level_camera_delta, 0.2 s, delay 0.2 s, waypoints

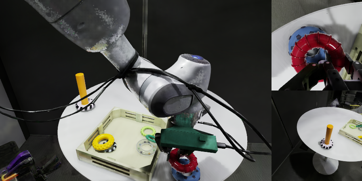R 121 477 407, -5 100 2, -99 -5 15, 28. Camera 548, 0 48 88, 100 0 0

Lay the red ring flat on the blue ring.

R514509497496502496472
